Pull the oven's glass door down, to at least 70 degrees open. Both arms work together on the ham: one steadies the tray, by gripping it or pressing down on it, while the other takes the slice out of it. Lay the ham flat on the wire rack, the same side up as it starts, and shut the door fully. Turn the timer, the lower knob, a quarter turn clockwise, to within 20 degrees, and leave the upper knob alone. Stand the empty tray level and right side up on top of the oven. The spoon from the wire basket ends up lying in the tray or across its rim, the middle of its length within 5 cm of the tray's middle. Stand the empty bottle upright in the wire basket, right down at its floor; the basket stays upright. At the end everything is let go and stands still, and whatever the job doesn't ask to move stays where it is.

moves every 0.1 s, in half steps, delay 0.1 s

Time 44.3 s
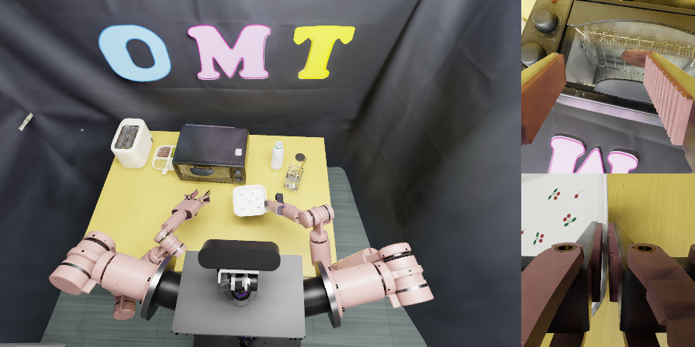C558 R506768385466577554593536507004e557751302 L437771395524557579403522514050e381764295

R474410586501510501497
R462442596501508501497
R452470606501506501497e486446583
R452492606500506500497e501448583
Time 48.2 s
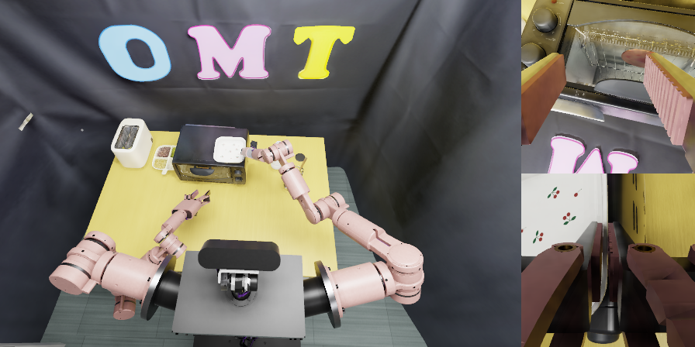C558 R481762443472576559593536497003e546712346 L437771395524557579403522514050e381764295

R500506497
R500506500
R500508500e509498508
R500500500
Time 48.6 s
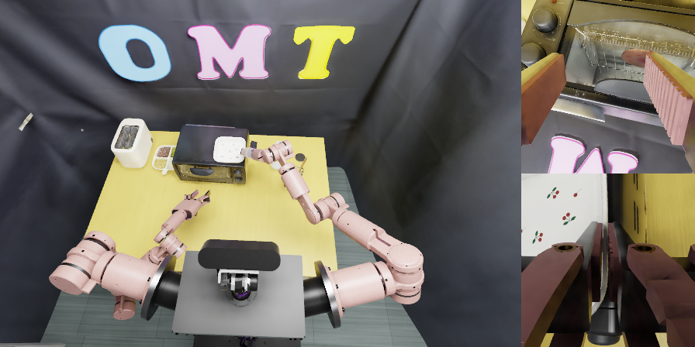C558 R481762444472576559593537497003e546713346 L437771395524557579403522514050e381764295

R500500500
hold
hold
R500502497500500500514
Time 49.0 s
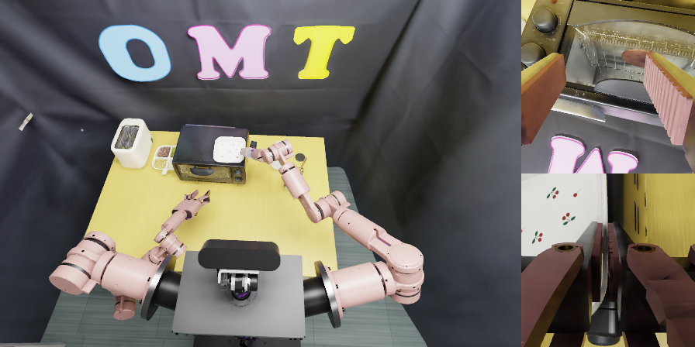C558 R481762444472576559593536497003e547712347 L437771395524557579403522514050e381764295

R500502497500500500508
R501500499500500500514
R500498500499500501507
R500500500500500500506
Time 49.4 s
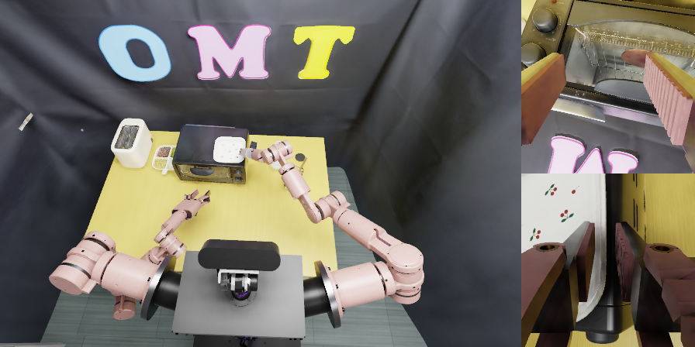C558 R481762443472576559593536497015e547712347 L437771395524557579403522514050e381764295

hold
hold
hold
hold
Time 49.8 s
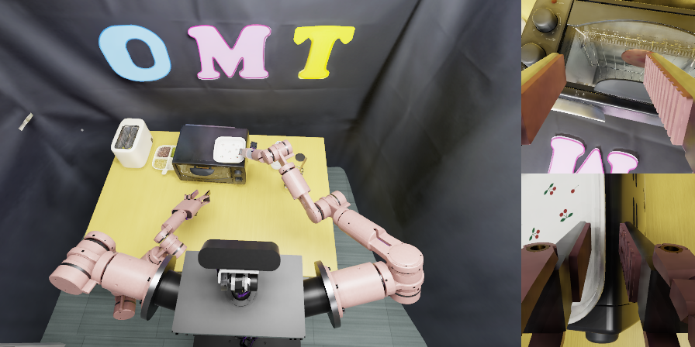C558 R481762443472576559593536497018e547713347 L437771395524557579403522514050e381764295

hold
R505478486
R513456474
R545456479500510494508
R573464484501520487508
R606476492504530481512
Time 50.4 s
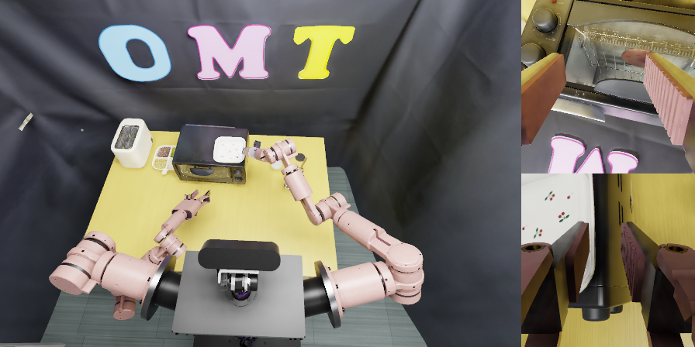C558 R488755439478577560594533492023e548715346 L437771395524557579403522514050e381764295

R629484500503538476508
R634500500502538474511
R633512501502536474507
R629542500502534477508
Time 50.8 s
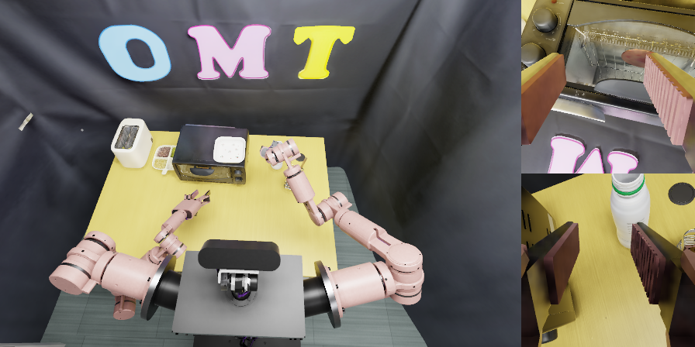C558 R515753438509577563593517466036e551718346 L437771395524557579403522514050e381764295

R622562499501530482505
R613568499499526483507
R605566499501526482505
R581552499500520486505
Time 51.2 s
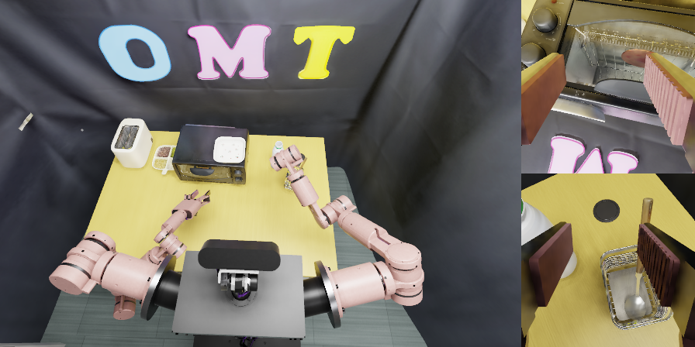C558 R541765438533574559584505446043e556724346 L437771395524557579403522514050e381764295

R557538498500514492500
R530518500501506496500
R508506500
hold
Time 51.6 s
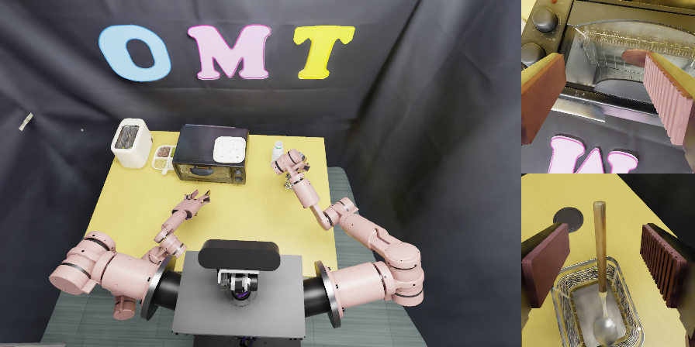C558 R551772438542571556579500439046e559727346 L437771395524557579403522514050e381764295

hold
hold
R505520510499498501493
R509542520497494500493
R515544522497496500485
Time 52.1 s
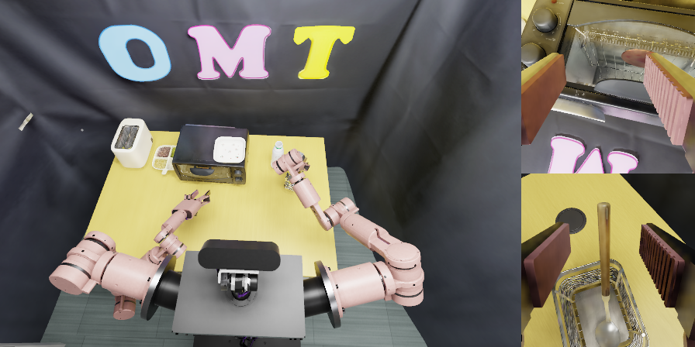C558 R551774440541571557581500441043e559727346 L437771395524557579403522514050e381764295

R513540521499498501489
R515532519500498500483
R515528519500500500489
R509516511500500500473
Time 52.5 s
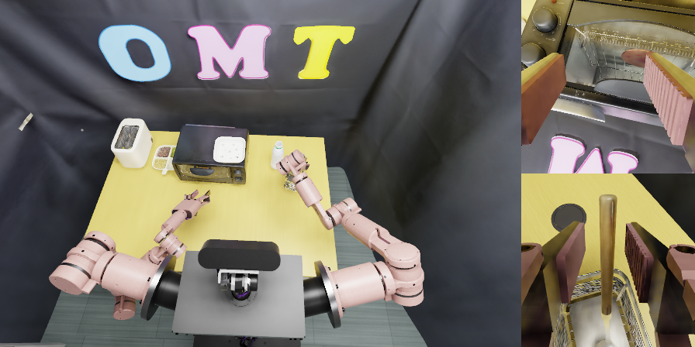C558 R554783444540572557582500443023e561728347 L437771395524557579403522514050e381764295

R503502503500500500479
R500498500500500500490
R500500500500500500490
R500500500500500500490
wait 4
R506476505
R510452512
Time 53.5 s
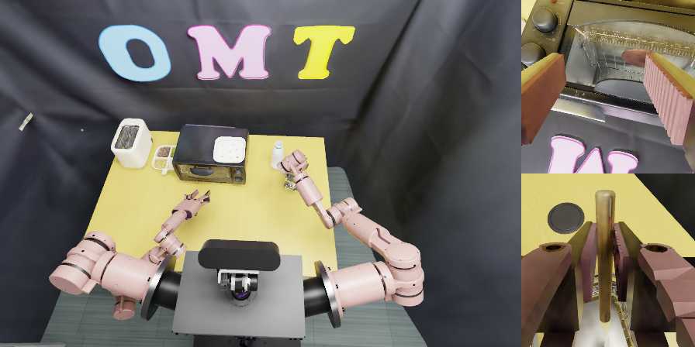C558 R555783445540572557582500443010e562727348 L437771395524557579403522514050e381764295

R509434517
R509428517
R506406511
R502388504500500503490
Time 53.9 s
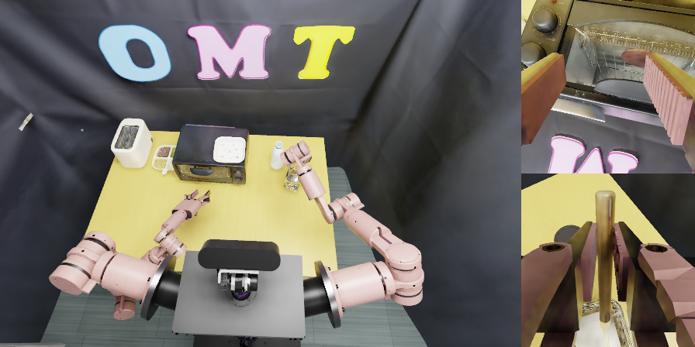C558 R557769448540572556582499442010e563723351 L437771395524557579403522514050e381764295

R479394499507502528490
R460408496510504551490
R462444497509504561490
R462470503511504565490
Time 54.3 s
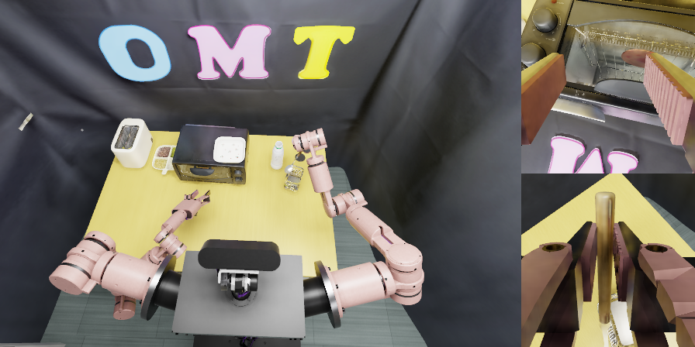C558 R552748448521578559578523442010e564720354 L437771395524557579403522514050e381764295

R468490505511506565490
R471500508509506566490
R445506512508506559490
R418508514507504551490
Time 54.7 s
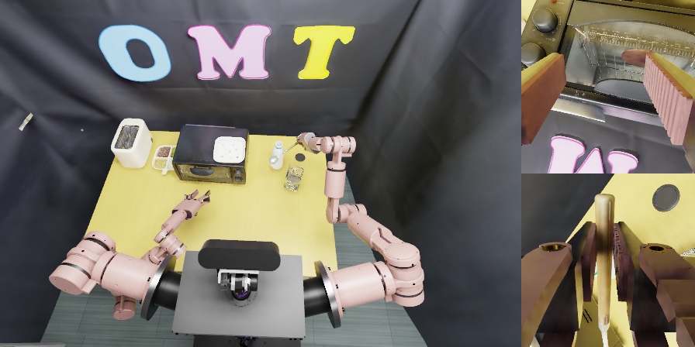C558 R543746449485575565555561442010e567728350 L437771395524557579403522514050e381764295

R389510511505502532490
R376514510502502516490
R363508509500498511490
R364508510500498511490
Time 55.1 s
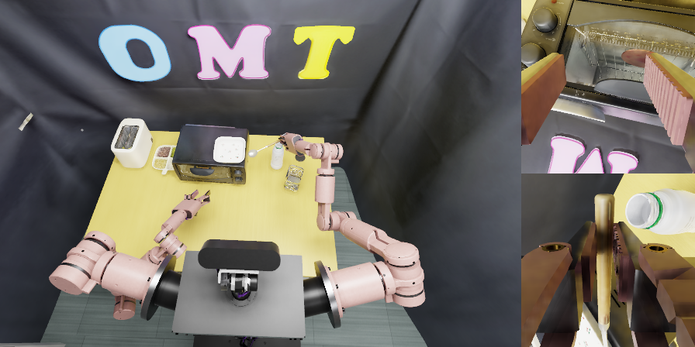C558 R520748452471568568539573444010e558729345 L437771395524557579403522514050e381764295

R373508510500500511490
R383510508502500510490
R411514507500498506490
R435518505499498504490
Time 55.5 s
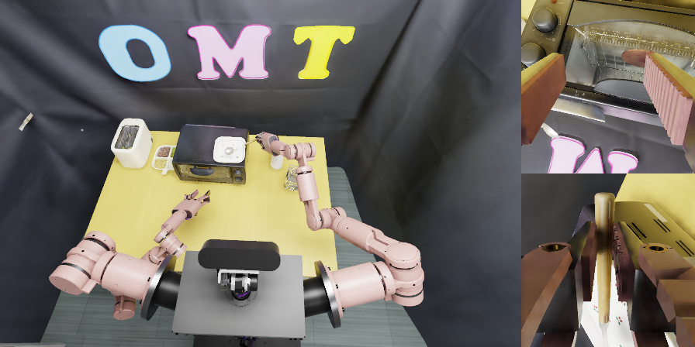C558 R494750455466565568534576445010e549721343 L437771395524557579403522514050e381764295

R455524507
R463534507
R479530505
R490522502e510500507
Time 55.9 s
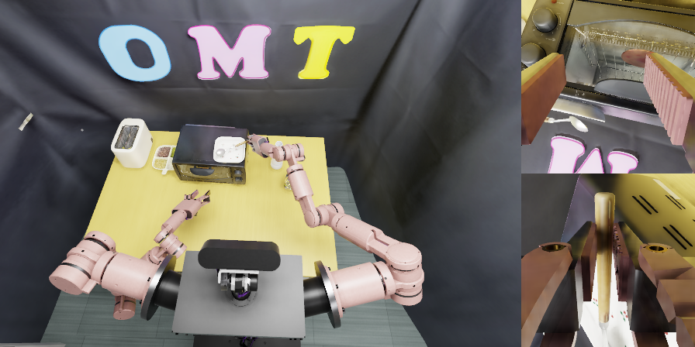C558 R485756456465564568533576445010e546717344 L437771395524557579403522514050e381764295

R496518502e513504507
R501518501
R500510500
hold
